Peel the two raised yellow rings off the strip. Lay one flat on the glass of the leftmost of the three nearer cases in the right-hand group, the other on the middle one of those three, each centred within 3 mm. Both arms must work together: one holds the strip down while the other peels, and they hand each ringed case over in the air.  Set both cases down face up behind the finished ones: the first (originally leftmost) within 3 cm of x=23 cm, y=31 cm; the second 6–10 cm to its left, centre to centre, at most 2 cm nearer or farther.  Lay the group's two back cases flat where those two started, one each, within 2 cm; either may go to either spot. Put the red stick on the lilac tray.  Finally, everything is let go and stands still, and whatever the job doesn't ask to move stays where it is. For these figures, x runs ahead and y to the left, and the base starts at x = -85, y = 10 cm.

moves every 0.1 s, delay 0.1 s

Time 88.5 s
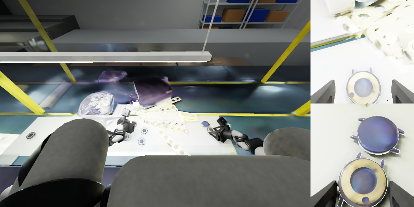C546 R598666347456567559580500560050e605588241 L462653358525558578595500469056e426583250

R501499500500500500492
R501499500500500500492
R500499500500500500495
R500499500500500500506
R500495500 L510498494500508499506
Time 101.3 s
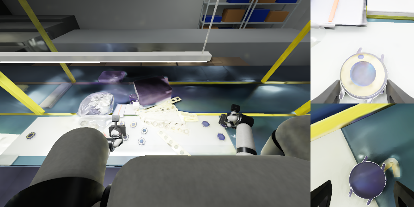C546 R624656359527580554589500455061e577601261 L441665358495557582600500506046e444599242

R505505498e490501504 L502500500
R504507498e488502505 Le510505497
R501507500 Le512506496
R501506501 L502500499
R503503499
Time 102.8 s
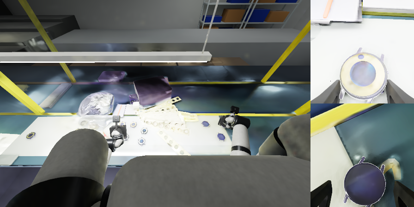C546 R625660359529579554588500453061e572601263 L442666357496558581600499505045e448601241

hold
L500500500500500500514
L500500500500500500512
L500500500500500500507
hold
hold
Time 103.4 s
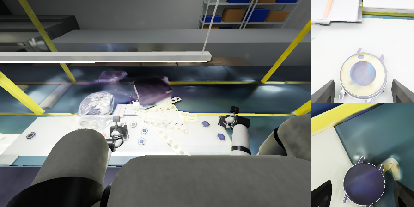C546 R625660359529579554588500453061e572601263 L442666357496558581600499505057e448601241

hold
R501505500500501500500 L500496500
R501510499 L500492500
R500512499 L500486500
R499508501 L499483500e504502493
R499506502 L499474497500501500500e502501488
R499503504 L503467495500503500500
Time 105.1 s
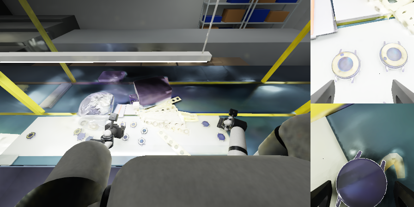C546 R626666358529579553588499452061e571601265 L447649347518559579598500478057e439595227

L505493495501506500500
L506493495501506500500
L506494495501506499500
L506494495501506499500
L505495497501504499500
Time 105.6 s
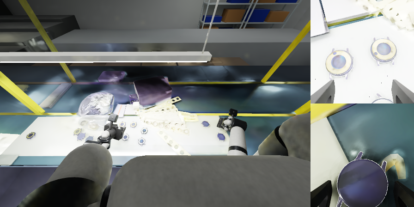C546 R626666359529579553588500452061e571601265 L448647344525559577595500469057e437593224

L504495499
L503495501
L503496501
L502497501
L502497501
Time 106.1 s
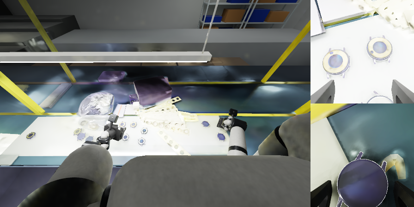C546 R626666359529579553588500452061e571601265 L449647343527559576594500467057e436592223

L502497501
L501498501
hold
hold
hold
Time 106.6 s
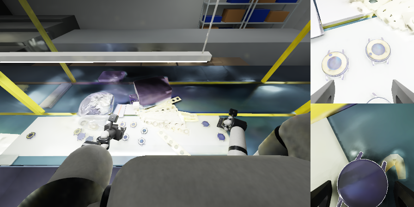C546 R626666359529579553588500452061e571601265 L449646344527559576594500467057e436592223

R500500500500500500495
R500500500500500500495
R500500500500500500492
R500499500500500500492
R500499500500500500492
R500499500500500500492
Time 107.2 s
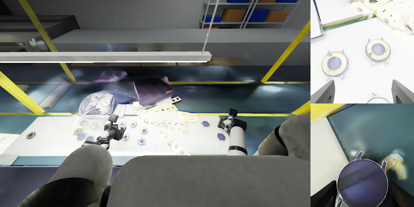C546 R626666359529579553588500452050e571601265 L449646344527558576594500467057e436592223

R500500500500500500492
R500500500500500500492
R500499500500500500495
R500499500500500500495
R500495500500500500506
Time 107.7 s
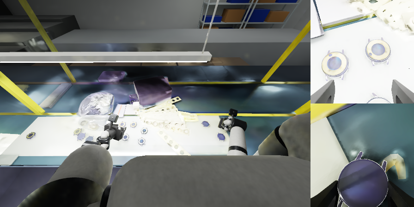C546 R626666359529579553588500452047e571601265 L449646344527558576594500467057e436592223

R500491499
R493480497500499500500
R485472494500498500500
R473484490499496500500
R463500488498494501500
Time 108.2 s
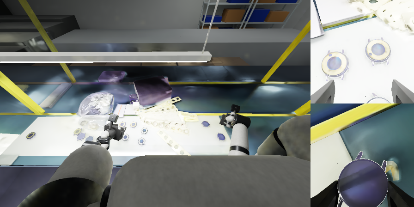C546 R623655359529578556589499454047e569602262 L449646344527558576594500467057e436592223

R460509485498493501500
R464508483498494501500
R464505485499494500500
R464504486499494500500
R463505486498494500500e485505481
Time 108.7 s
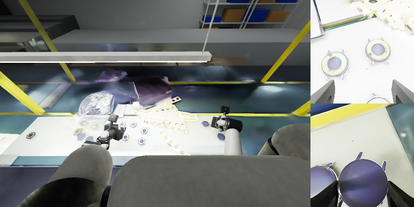C546 R604655355521578559594500466047e564606252 L449646344527558576594500467057e436592223

R465504485498494500500e485504482
R462503487499494501500
R464505487499494501500
R470508487498495500500
R477507489498496499500
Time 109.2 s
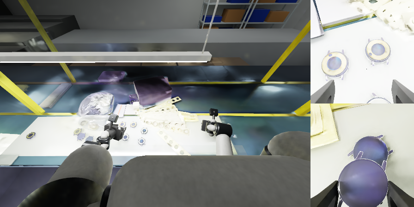C546 R587656351514578560597501476047e559608244 L449646344527558576594500467057e436592223

R487504493
R496508495
R500512496
R500515496
R499512496
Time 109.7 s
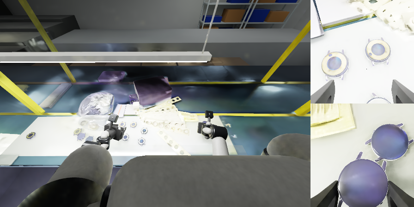C546 R582660349513579560598500479047e558608242 L449646344527558576594500467057e436592223

R500509497e493500499
R500509498e493500499
R497510498
R499508497
R499506497
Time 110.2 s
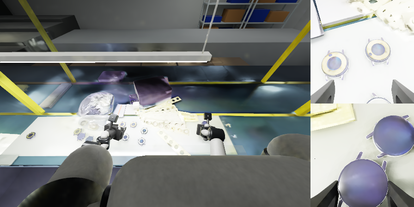C546 R581664349513579560598499479047e556608242 L449646344527558576594500467057e436592223

R500506497
R500505497
R500504497
R500502497
R500502498
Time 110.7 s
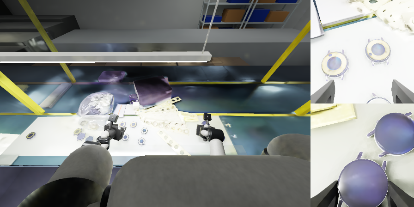C546 R581665349513579560598499479047e556608242 L449646344527558576594500467057e436592223

R500502498
R500502497
R500502498
R501501498
hold
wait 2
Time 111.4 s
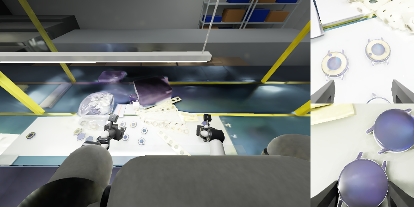C546 R581666348513579560598499479047e556608242 L449646344527558576594500467057e436592223

hold
R500500500500500500514
R500500500500500500509
R500500500500500500505
hold
hold
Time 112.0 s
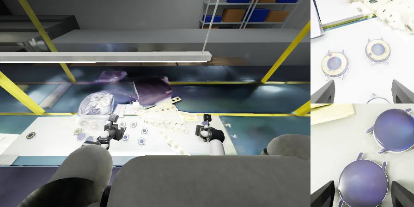C546 R581666348513579560598499479056e556608241 L449646344527558576594500467057e436592223

hold
R500495500
R500491500
R500482500
R499477499
R499477502499494500507
R501483502498488498507
R502491504496483497505
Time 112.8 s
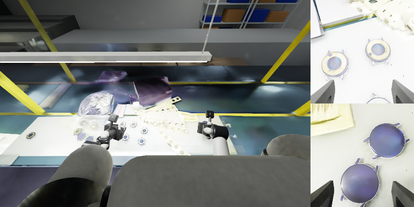C546 R583658348511580559599499483059e559608241 L449646344527558576594500467057e436592223

R502492508497481497500
R502494508497481497500
R503498506496481497500
R502499506495481497500
R504497507496481496500
